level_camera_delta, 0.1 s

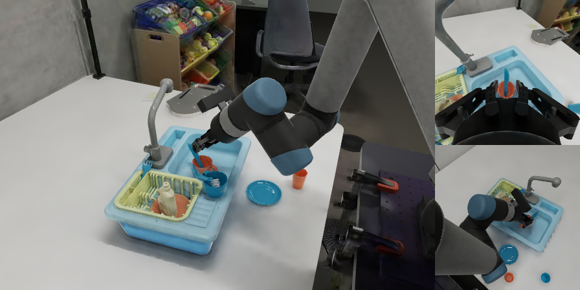R -34 496 689, -46 75 48, 73 0 69, 44. Camera 642, 0 59 81, 100 0 0

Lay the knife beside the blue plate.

R499502498500499500499
